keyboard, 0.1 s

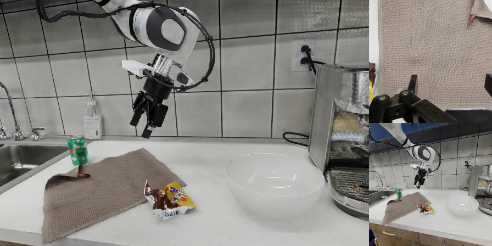R -143 184 616, -48 87 -12, -52 -17 84, 88. Camera 333, -2 26 96, 100 6 0

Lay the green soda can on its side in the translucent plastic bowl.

> a9 w6 e2 j1 x1
